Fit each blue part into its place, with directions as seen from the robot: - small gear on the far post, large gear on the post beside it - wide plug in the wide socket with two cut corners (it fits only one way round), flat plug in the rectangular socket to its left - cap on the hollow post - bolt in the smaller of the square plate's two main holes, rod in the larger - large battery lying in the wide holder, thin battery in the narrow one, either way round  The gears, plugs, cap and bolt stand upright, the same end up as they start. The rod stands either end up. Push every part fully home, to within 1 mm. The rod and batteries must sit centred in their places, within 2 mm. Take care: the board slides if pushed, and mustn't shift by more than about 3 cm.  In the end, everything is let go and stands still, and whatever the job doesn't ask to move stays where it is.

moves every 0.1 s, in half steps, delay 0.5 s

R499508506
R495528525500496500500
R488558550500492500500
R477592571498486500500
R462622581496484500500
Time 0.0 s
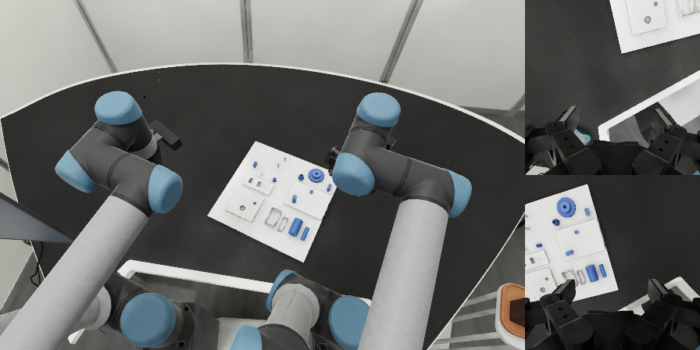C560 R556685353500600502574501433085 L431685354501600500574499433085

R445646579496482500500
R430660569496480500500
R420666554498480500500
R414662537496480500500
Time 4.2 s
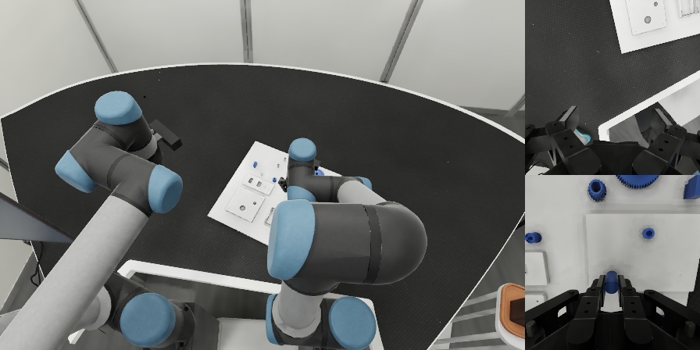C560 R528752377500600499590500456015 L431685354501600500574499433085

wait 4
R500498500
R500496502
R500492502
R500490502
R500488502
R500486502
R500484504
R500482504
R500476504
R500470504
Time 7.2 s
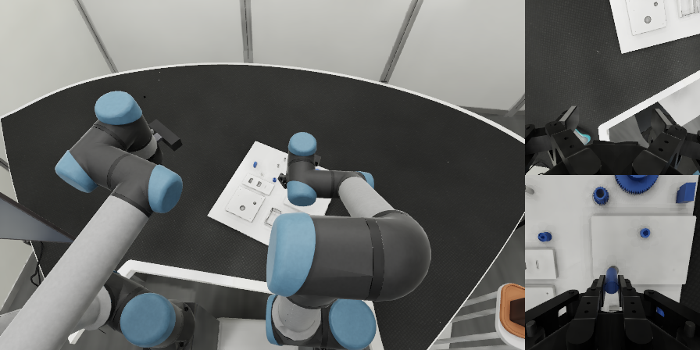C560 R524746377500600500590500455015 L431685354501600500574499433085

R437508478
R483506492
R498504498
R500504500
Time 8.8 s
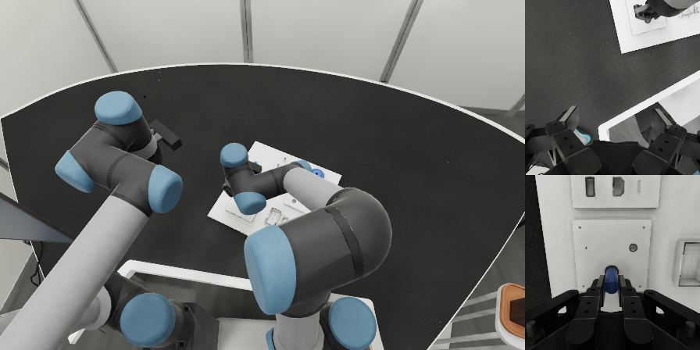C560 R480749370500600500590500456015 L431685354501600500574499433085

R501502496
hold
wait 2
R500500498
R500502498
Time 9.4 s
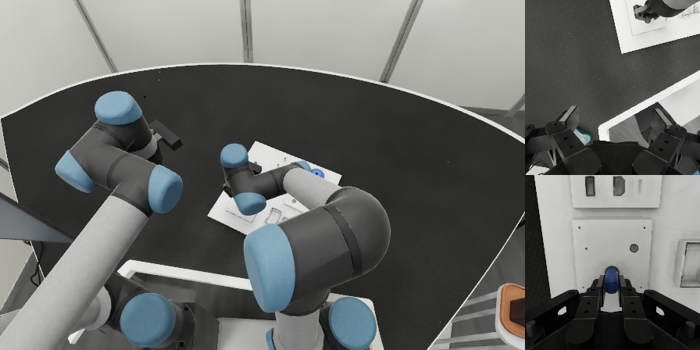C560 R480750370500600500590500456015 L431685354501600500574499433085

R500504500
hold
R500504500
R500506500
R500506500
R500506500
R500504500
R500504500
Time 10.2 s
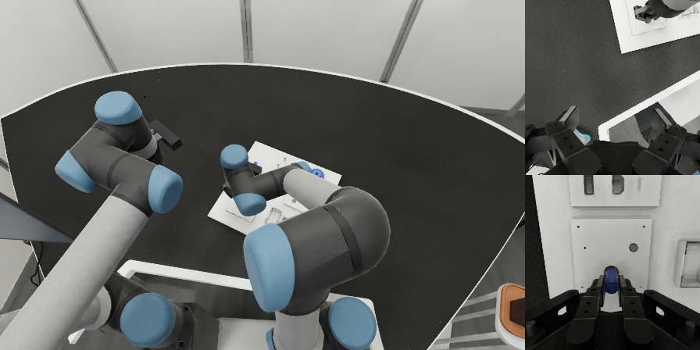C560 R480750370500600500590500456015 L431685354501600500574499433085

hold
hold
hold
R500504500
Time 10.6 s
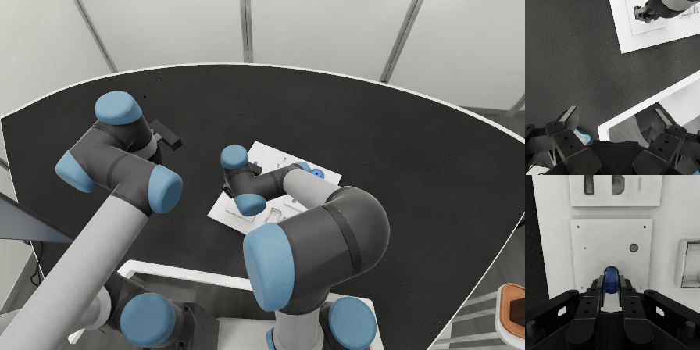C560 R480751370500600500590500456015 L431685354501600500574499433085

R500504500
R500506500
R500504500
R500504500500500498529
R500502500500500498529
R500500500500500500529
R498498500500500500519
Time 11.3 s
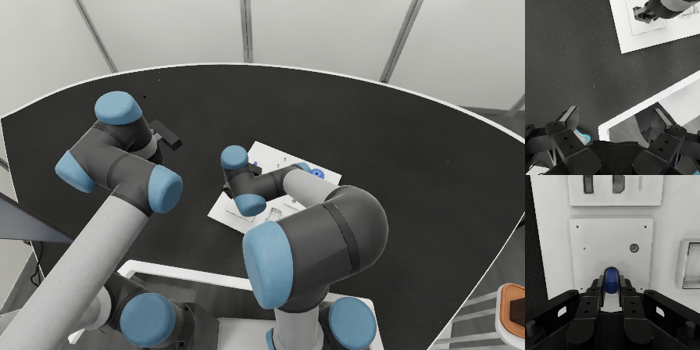C560 R480752370500600499590500456015 L431685354501600500574499433085

R500498500500500500506
hold
hold
hold
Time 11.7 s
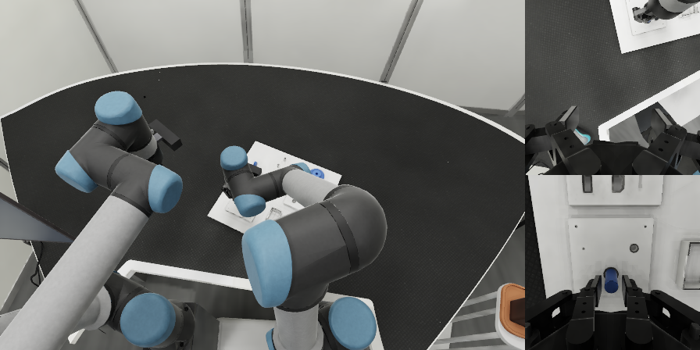C560 R480752370501600499590499456038 L431685354501600500574499433085

hold
hold
hold
hold
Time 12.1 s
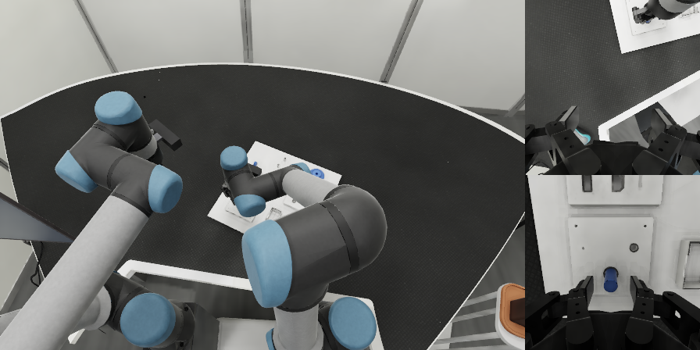C560 R480752369501600499590499456044 L431685354501600500574499433085

R500488502
R500476502
R498466502
R498464502
R498476502
R500490502
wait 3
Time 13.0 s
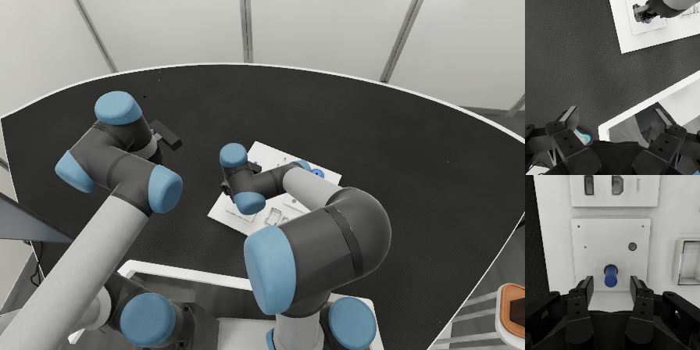C560 R480748370501600499590499456044 L431685354501600500574499433085

hold
R526500497
R591500489
R671504467
R718512437500498500500
R714520409
R672526404
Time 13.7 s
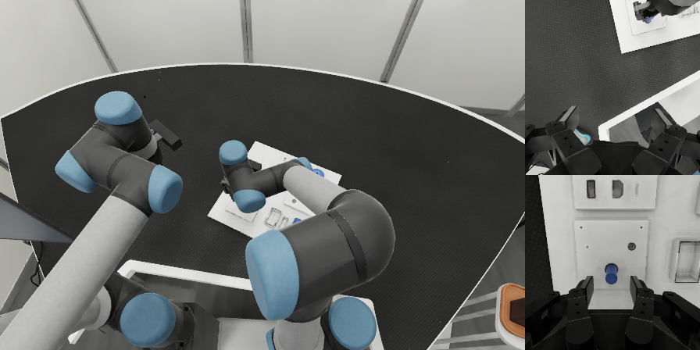C560 R481746370501600499590499456044 L431685354501600500574499433085

R608522426
R548512462
R513504488
hold
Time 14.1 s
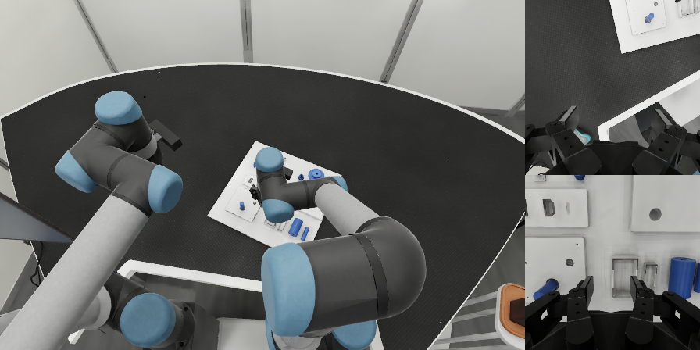C560 R514748360500600499590499456044 L431685354501600500574499433085

hold
hold
hold
hold
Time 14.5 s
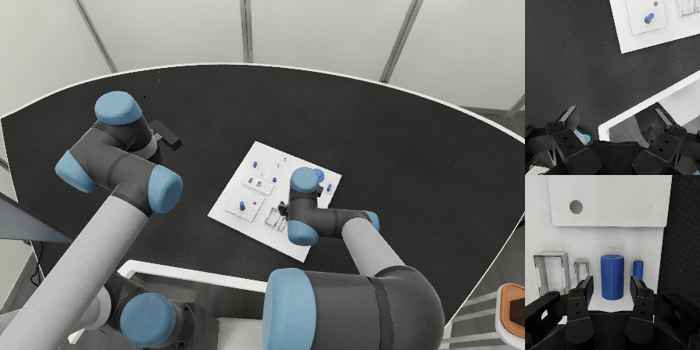C560 R528750351500600499590499456044 L431685354501600500574499433085

hold
R500512500
R500536498
R500544498
R500530496
R500510500
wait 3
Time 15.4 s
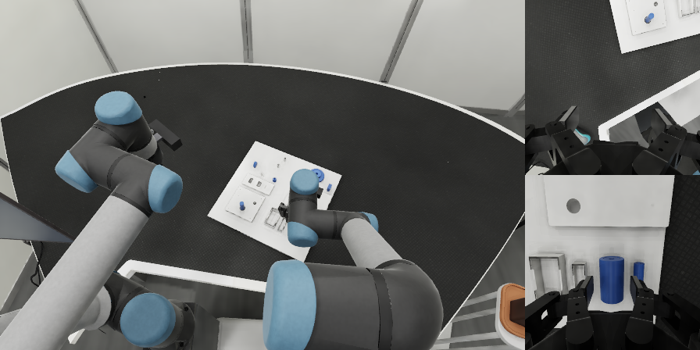C560 R528755351501600499590499456044 L431685354501600500574499433085

hold
R500500500500498500460
R500500500500498500460
R500500500500498500460
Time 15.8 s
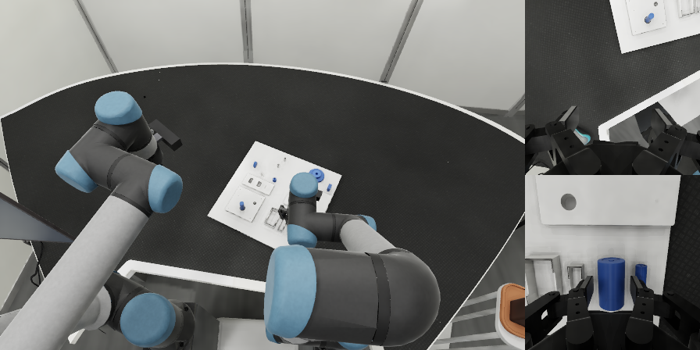C560 R528757351501600499590499456044 L431685354501600500574499433085

R500496498500500500470
R500498500500500500470
R500496500500500500470
hold
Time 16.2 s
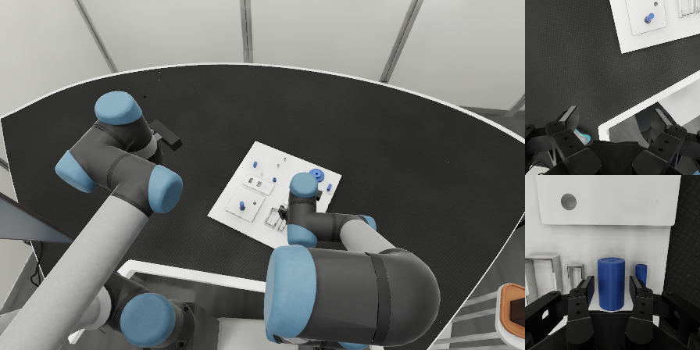C560 R528757351501600499590499457030 L431685354501600500574499433085

hold
hold
hold
hold
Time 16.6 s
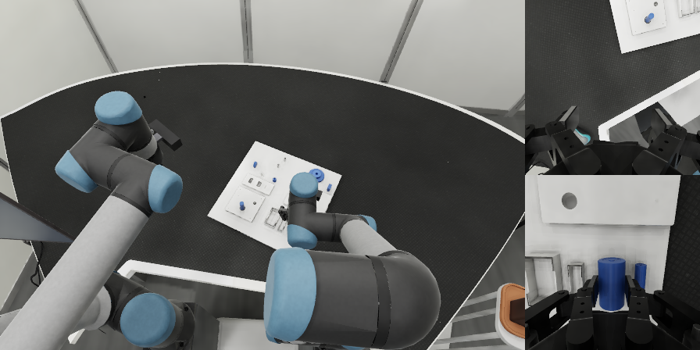C560 R528756350501600499590499457031 L431685354501600500574499433085

hold
hold
hold
R500488500
R500464502
R500454502
R500468502
R500490500
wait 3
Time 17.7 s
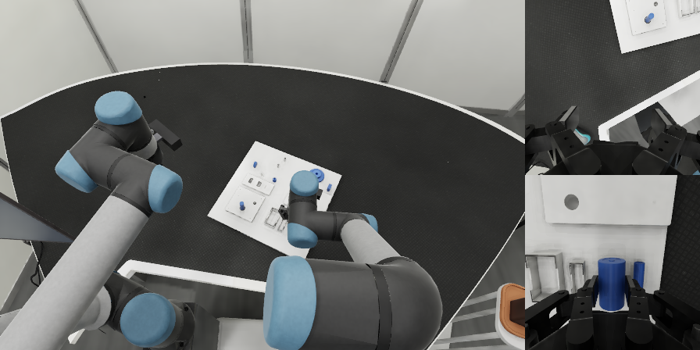C560 R528751351501600499590499457031 L431685354501600500574499433085

R478498515
R427498543500502500490
R373500564500504500490
R374504554
R427504525
R478502505
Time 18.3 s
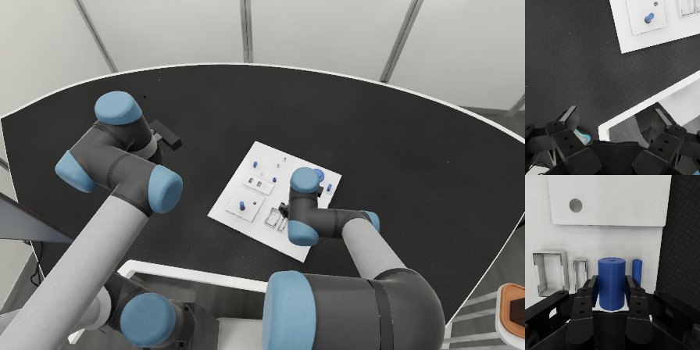C560 R527750351501600499590499457031 L431685354501600500574499433085

hold
hold
hold
hold
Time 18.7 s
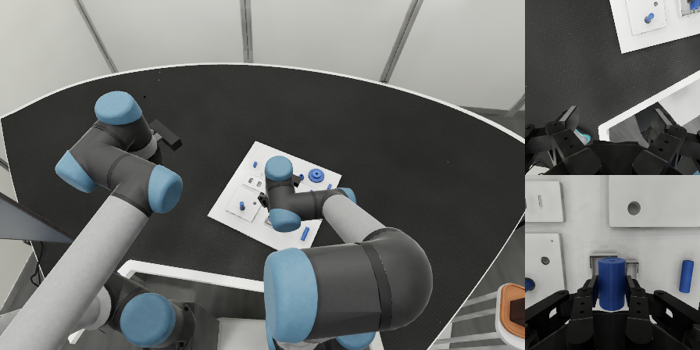C560 R508750360501600499590499455031 L431685354501600500574499433085

R498504498
R498508498
R498510498
R498508498
R500504496
R500504496
R500502496
R500502496
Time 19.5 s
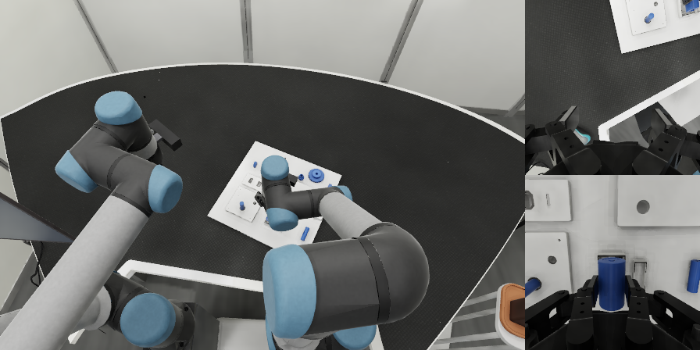C560 R508751361501600500590499456031 L431685354501600500574499433085

R500502498
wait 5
R500502498
R500504498
R500504498
R500504500
hold
R500504500
R500504500
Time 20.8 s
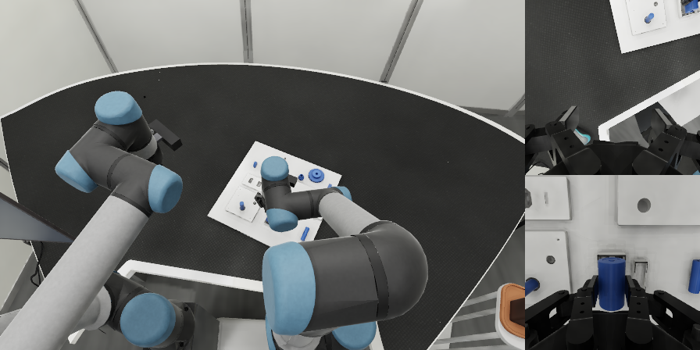C560 R508752360501600499590499456031 L431685354501600500574499433085

R500506500
R500506500
hold
hold
hold
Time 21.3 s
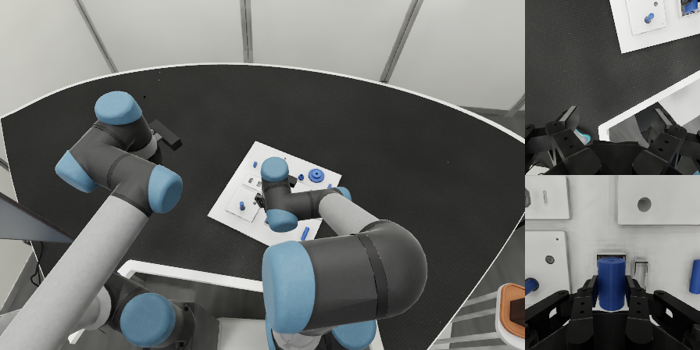C560 R508752360501600499590499456031 L431685354501600500574499433085

hold
R500504500
R500506500
R500508500
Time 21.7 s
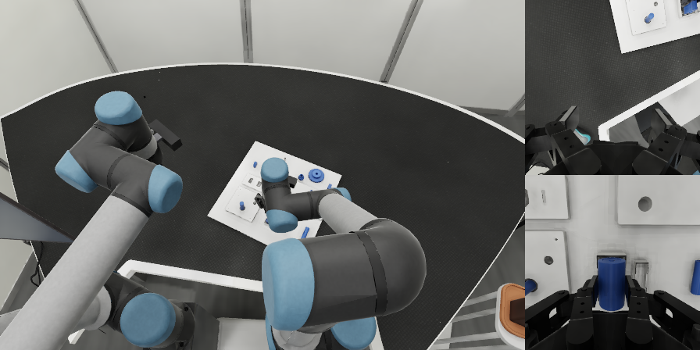C560 R508753360501600499590499456031 L431685354501600500574499433085

R500508500
R500508500
R500510500
R500508500
R500506500
R500502500502500500514
R500500500502500500510
